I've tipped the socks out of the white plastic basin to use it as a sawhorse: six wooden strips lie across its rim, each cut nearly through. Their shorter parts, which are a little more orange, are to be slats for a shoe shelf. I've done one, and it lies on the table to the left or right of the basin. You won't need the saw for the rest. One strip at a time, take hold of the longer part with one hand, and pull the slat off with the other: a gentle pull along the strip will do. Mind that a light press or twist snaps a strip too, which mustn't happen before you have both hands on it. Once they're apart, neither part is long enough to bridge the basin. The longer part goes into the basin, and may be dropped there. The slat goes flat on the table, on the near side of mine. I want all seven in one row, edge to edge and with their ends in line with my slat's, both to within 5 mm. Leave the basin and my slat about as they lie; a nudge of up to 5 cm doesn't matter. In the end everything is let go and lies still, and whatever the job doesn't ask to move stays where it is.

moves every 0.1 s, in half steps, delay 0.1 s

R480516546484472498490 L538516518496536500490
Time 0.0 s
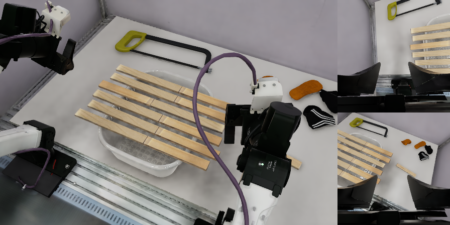C551 R551658370506542590600494496089 L420657430529561574586517452089

R459534591470444498490 L574530538491570501490
R438546633457420492482 L610544555488602503483
R427544649456406488488 L631548566488620503490
R423530643465402480481 L644540564493632500483
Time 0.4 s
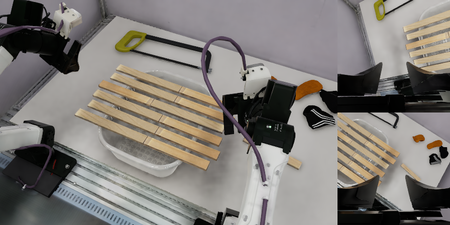C551 R547666384486560578598497520073 L428664435544569558570514430073

R422518634475398476488 L642522561501636494489
R421514625480398473481 L642500561509636492483
R421526618477400472489 L638496551512638490490
R432540587477412472486 L623506535509626492484
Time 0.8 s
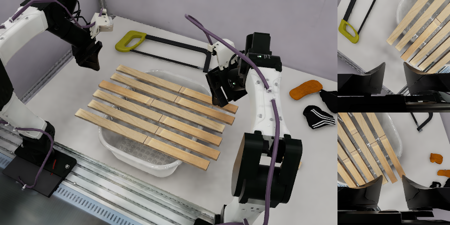C551 R537673410463576553578495562052 L446674447563576515518505402054

R444544560479424475493 L603520519503614493490
R464546518486446483495 L569528500501586494493
R480542499491464487500 L546528487498564494500
R493532485496480493500 L524524478497540492500
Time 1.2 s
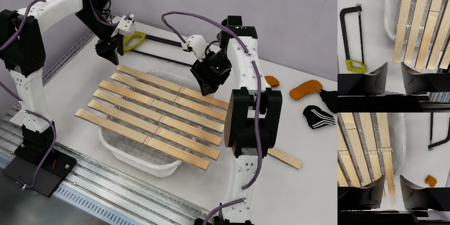C551 R528682423457585531552495585042 L461682455561577484468506406041

R496526486498488497500 L515518479498524489500
R494522487496492498500 L512504485498514489500
R494510494499494498500 L511500484496508491500
R493500500 L511494484495506492500
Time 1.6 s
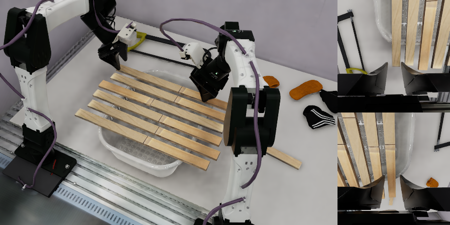C551 R528686421457587526547497588042 L462686454559578477457507410041

R493498500 L511494484495504492500
R493498500 L508494483495504492500
R493498500 L510494482495504492500
R493498500 L509492485495504492500
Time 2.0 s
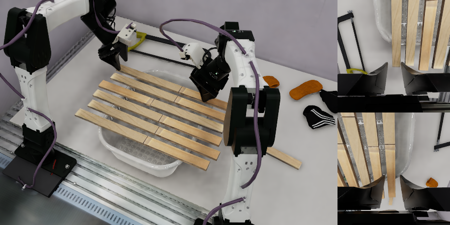C551 R528686421458587526547496588042 L463686454560577477456507410041

R494498499 L507490488496502493500
R497498499 L503490491
L500494493
L497494495
